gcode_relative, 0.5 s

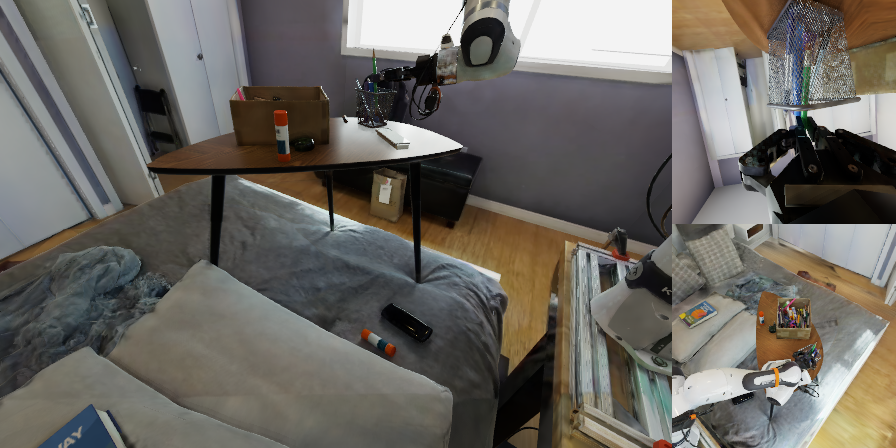R 715 -243 133, 96 20 -21, -18 98 11, 9. Camera 292 564 241, 46 -67 -58, -81 -58 3

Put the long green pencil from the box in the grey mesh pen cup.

G91 G1 X0.3 Y0.2 Z-0.2 A0.0 B0.1 C-0.2 S24.2
